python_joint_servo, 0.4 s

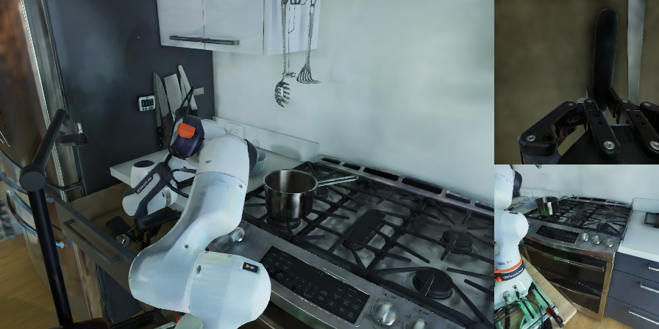R joints 51 51 38 -103 -45 145 11, 660 -19 -162, 10 8 -99, -20 98 6, 22. Camera -466 156 645, 80 -44 -41, -48 -88 0
arm.servo_j([0.882, 0.892, 0.661, -1.796, -0.782, 2.529, 0.189])
arm.gripper.move(0.022)

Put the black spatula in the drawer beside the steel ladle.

arm.servo_j([0.881, 0.891, 0.663, -1.796, -0.777, 2.520, 0.185])
arm.gripper.move(0.034)
